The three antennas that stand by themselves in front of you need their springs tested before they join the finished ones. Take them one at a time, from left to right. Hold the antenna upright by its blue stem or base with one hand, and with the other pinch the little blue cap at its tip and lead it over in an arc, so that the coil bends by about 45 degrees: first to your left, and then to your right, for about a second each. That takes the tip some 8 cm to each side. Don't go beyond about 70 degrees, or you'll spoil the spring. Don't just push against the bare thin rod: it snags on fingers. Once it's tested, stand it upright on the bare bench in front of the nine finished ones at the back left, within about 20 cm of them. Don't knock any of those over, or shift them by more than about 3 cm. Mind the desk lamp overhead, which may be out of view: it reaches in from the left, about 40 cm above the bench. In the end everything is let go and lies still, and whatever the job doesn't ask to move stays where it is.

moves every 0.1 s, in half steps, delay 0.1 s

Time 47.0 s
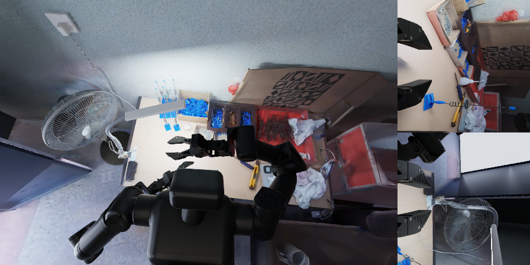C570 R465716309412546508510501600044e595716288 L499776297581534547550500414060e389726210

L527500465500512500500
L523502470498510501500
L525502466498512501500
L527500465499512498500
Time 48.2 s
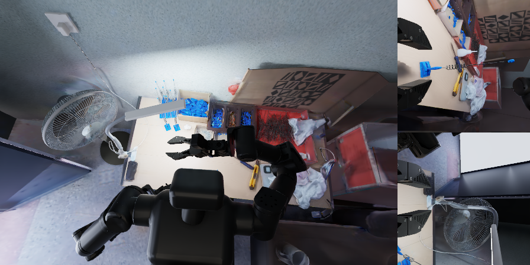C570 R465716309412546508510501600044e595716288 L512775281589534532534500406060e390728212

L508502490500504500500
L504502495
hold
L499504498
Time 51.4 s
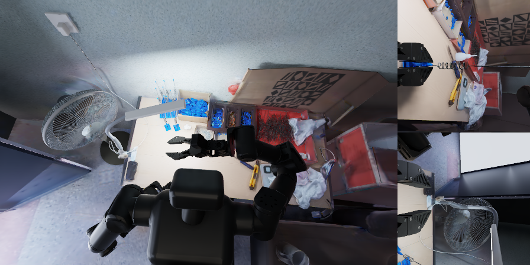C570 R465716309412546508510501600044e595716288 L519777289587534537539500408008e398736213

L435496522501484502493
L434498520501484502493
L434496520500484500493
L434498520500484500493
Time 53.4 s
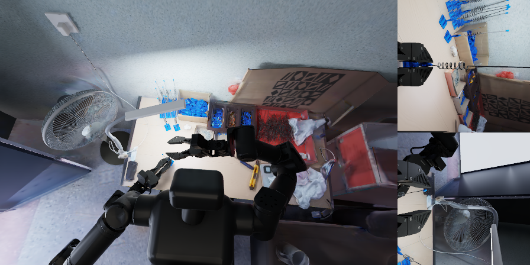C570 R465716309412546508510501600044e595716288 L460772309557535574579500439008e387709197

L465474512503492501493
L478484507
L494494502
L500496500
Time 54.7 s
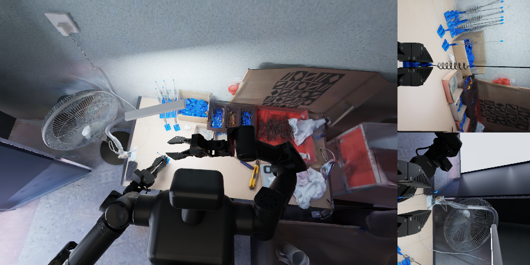C570 R464717310412546509510501599044e594716289 L455769311554534577582501442008e387706196

R446520476510496501500
R441522477510496501500
R446522481504498499482
R455522487500498500482
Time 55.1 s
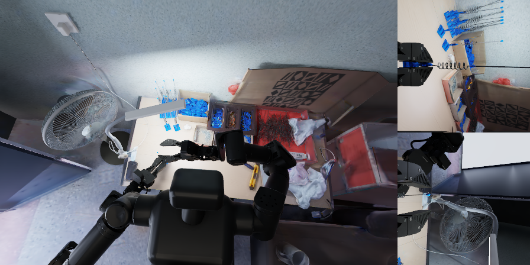C570 R454721307412545512510493599043e586720291 L455769311554534577582501442008e387706196

R475514495500498500460
R491506494498498501468
R497500499500500500481
hold
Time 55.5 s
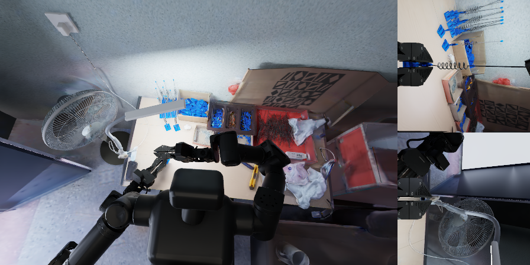C570 R450723306411545511509493599005e582722292 L455769311554534577582501442008e387706196

hold
hold
R477502501
R456502503
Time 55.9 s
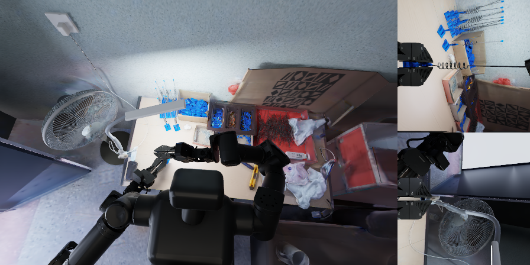C570 R449723306412545512510493599005e580722293 L455769311554534577582501442008e387706196

R440510504
R434516506e436516509
R460512501e462510504
R467516498
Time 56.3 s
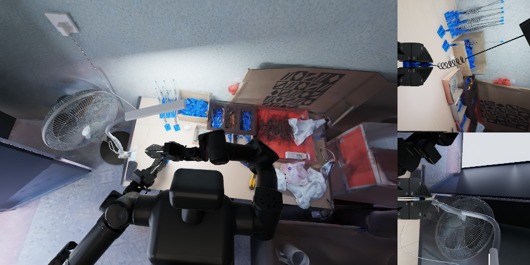C570 R439725308412546512510493599005e570724295 L455769311554534577582501443008e387706196

R463520503
R462522501
R476514500
R483512500
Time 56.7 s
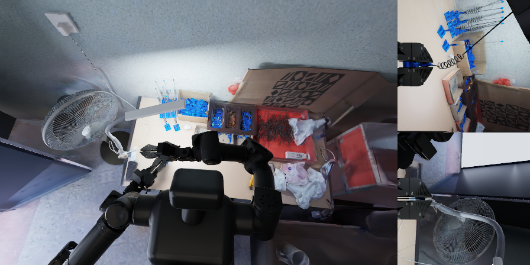C570 R432729309412545512510493599005e566725296 L455769311554534577582501442008e387706196

R483514500
R483514500e497492509
R487512499e499488510
R491510501
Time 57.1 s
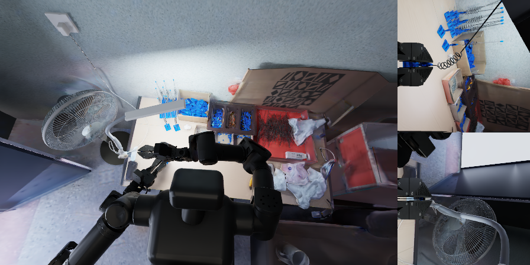C570 R429731309412545511509493599005e564725296 L455769311554534577582501442008e387706196

R491510501
R491510501
R491510501
R491508501
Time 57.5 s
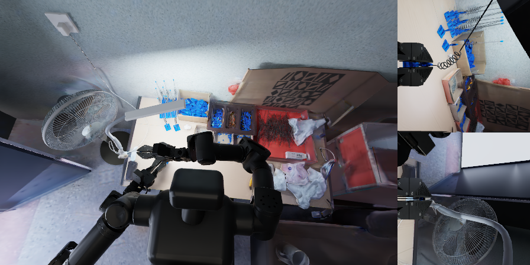C570 R427732309412545512509493599005e564724297 L455769311554534577582501442008e387706196

R494506499e500490507
Re503490508
hold
hold
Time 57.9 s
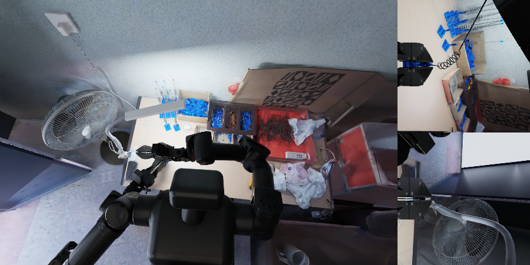C570 R426733309412546511509493599005e563723298 L455769311554534577582501442008e387706196

hold
R500498500
R500498500497500502496
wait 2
R514486496
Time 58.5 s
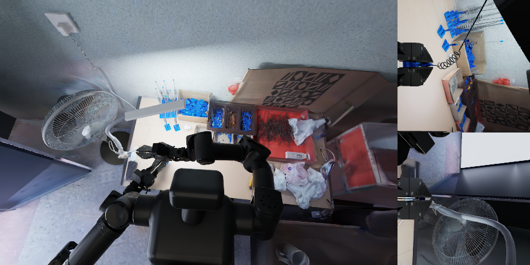C570 R426733309411545511510494599005e564723297 L455769311554534577582501442008e387706196

R527472494
R544462494
R555458496
R563464501
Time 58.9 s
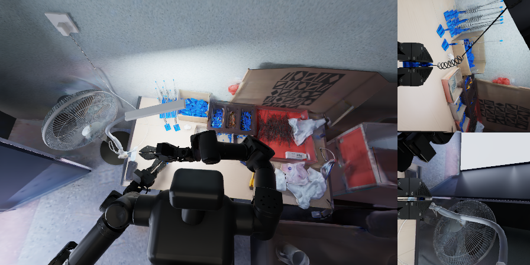C570 R433728307411545510509496600005e569722297 L455769311554534577582501442008e387706196

R566470501
R570480501
R573488497
R573498497
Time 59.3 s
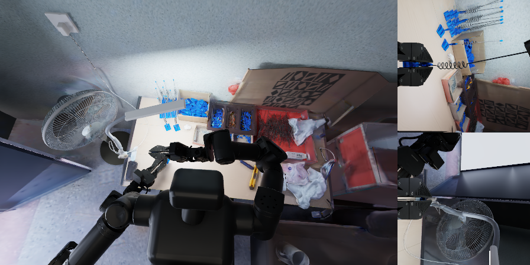C570 R446723306411545510509495599005e580719295 L455769311554534577582501442008e387706196

R573506497
R572516500
R568524500
R544520502
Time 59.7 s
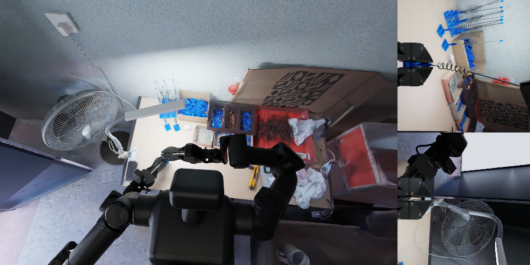C570 R460724305411544510509495599005e595717287 L455769311554534577582501442008e387706196

R536522500
R535522498
R536524500
R529522500
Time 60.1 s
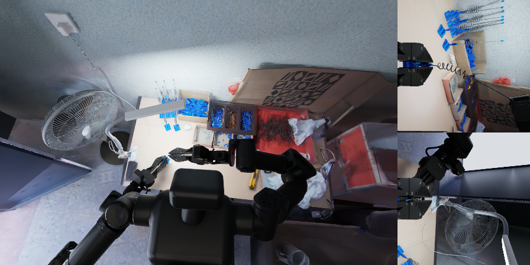C570 R467727304411544510509494599005e604715279 L455769311554534577582501442008e387706196

R518516502e513502479
R516514502
R514514500
R514516500
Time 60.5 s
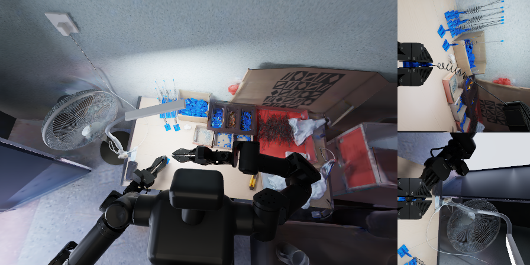C570 R470730304411544510509494599005e608715275 L455769311554534577582501442008e387706196

R513516501
R513516501
R513516501
R514516500
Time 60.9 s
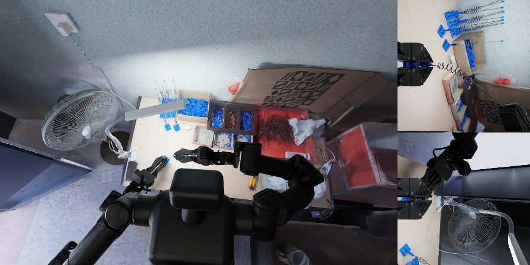C570 R472731304411544511509494599005e610714272 L455769311554534577582501442008e387706196

R512514499
R507510500
R504508499
R503508501
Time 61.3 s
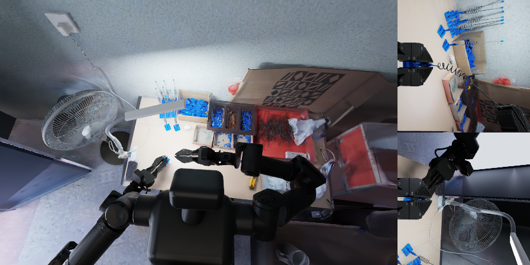C570 R473732304411544511509494599005e611713271 L455769311554534577582501442008e387706196

R503508501
R503508501
R503506501
R503506501
R503506501
R503504501
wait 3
R500502500502502499496 L502498499
hold
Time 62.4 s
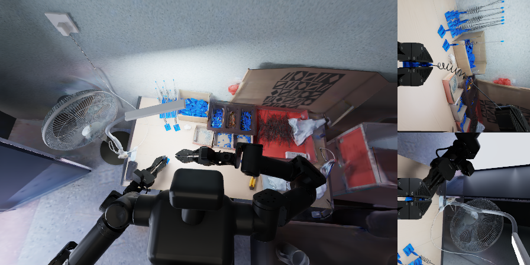C570 R473733304411545511510494599005e611713270 L455769311554534577582501442008e387706196

L503498498
L503498501
R478482500
R458464502
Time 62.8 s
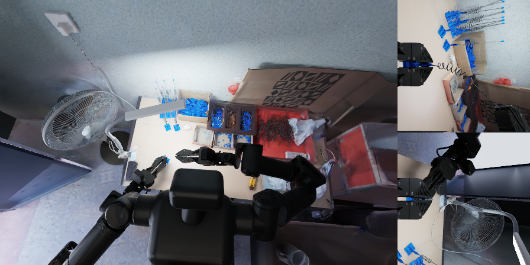C570 R473733304412545512510494599005e610714272 L454769311554535577582501443008e387706196

R442454503 L503496501
R433450504 L504496499
R428460505 L504496499
R428470505 L504496499
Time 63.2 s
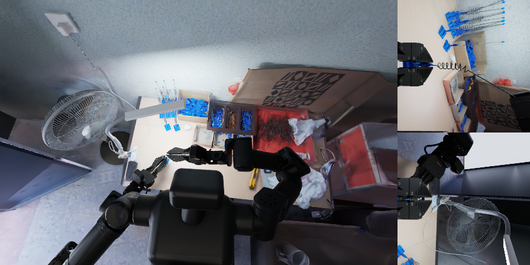C570 R462726305412546512511494599005e598718284 L454769311553535577582501443008e387706196

R435482503 L504498499
R443490502
R468494500499498498520
R489496498499498498520e480508506
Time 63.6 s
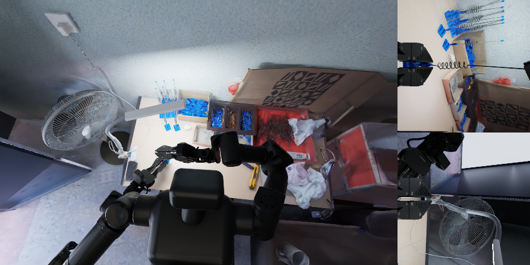C570 R451723306412545512510494599006e584721292 L455769311554534577582501442008e387706196

R497496502501500502516e492508498 L497504499
R496486501501502504507 L493514497
R497490499 L493512497
R497488499 L494508499
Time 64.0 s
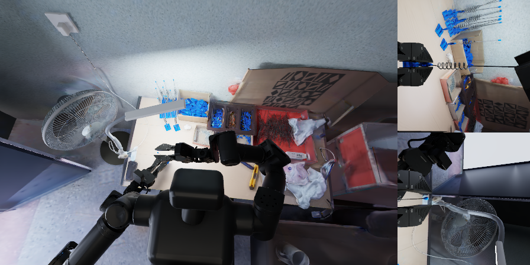C570 R450725306412547511510495599024e582721293 L456768311554533577582501442008e387706196

R496490501 L496506498
R497492499 L497504499
R521486505498500501521 L496520508
R543480510496500501521 L492538517499498498493
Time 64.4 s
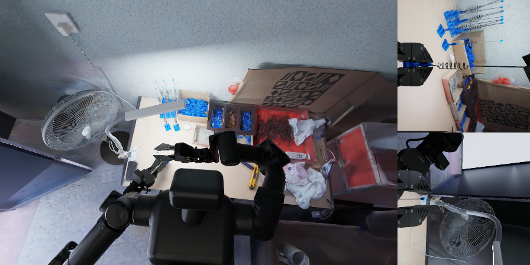C570 R450723306412546511510495599026e583721292 L455769311554534577582501442008e387707196

R554478519496502501516 L487532538499492498493
R556476518496502501506 L480518557500484500493
R553478518 L479506565502480499493
R547480516497502499500 L480502567502480499493
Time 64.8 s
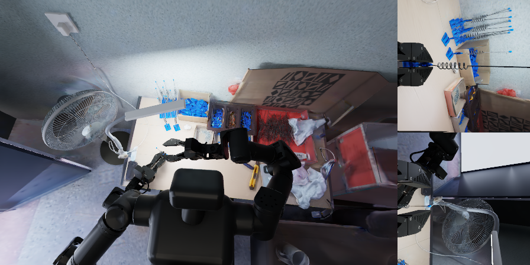C570 R460718308412546509510499600044e591717290 L451775320547535581586500449008e389714199

R526488509 L480500567500480500493
R507496507e501504497 L480498567500482500493
Re496508498 L481494566502482499493
L480494567503480498493
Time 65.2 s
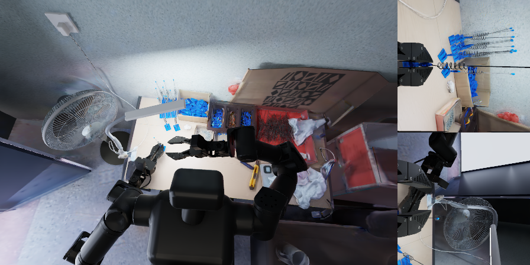C570 R465716309412546509510499599044e595715289 L446776333535535587593500463008e392723203

L480498567502480499493
L478500568502480499493
L481496568502482499493
L481500566499482498493
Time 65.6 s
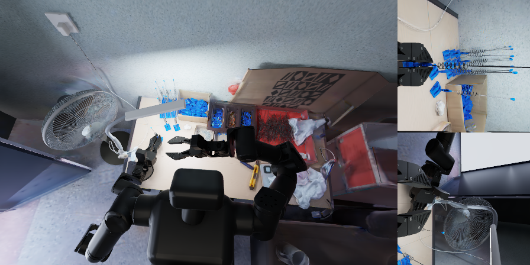C570 R465716309412546509510500599044e595716289 L441777346522535591597500477008e397732209

L486500565502486499493e531546542
L492502560502492499493e528540542
L496504544502494499493
L500502536
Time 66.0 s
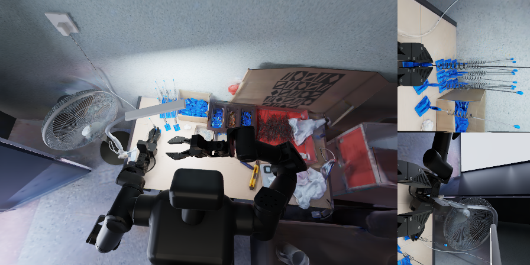C570 R465716309412546509510500599044e595716288 L437777358513535593599500486008e402740217

L501508531
L502506528
L503506522
L502504518
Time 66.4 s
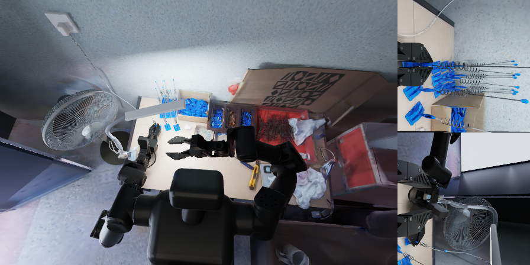C570 R465716309412546509510500599044e595716288 L437779364512534593599500487008e403743222

L503502512
L504504507
L504508507
L504508507
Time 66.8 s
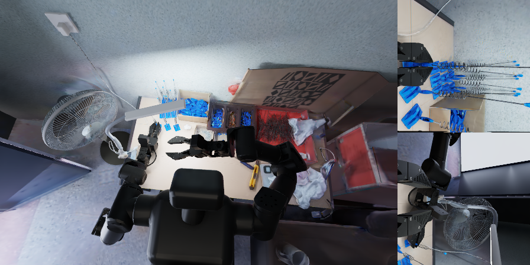C570 R465716309412546509510500599044e595716288 L437780366512534593599500487008e404744224

L503508508
L503508505
L502504503500502500519
L504500502500502500519
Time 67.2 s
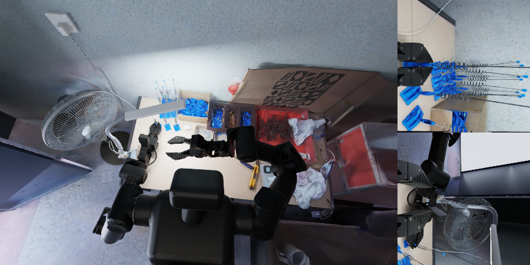C570 R465716309412546509510500599044e595716288 L437782367512534593599500487009e404745225

L501498502500500500516
L501498502500500500506
L503498501
hold
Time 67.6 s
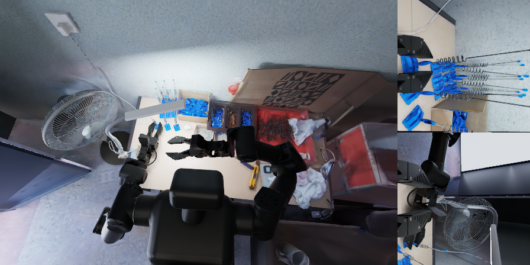C570 R465716309412546509510500599044e595716288 L437782367513535593599500487025e404744225

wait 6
L495492479
L494484458
L489478445
L490474442
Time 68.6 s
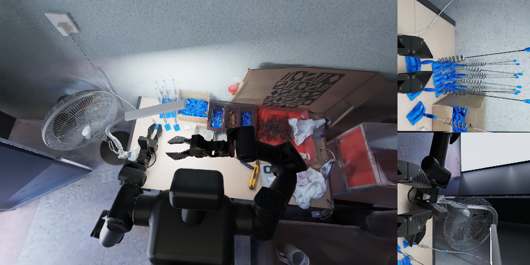C570 R465716309412546509510500599045e595716288 L437779362513534593599500486025e403742221

L492484462
L492480462500500500535
L490468449500500500535
L489468445498500501526
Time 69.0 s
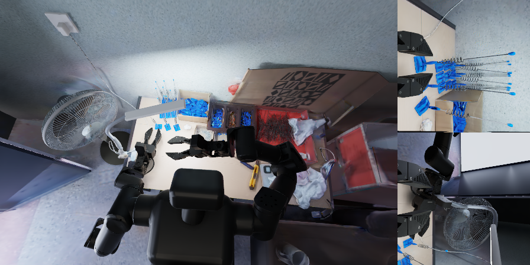C570 R465716309412546509510500599045e595716288 L436774353513534593599499486043e401737212

L491472451498500501509
L494484473
L496496491
hold
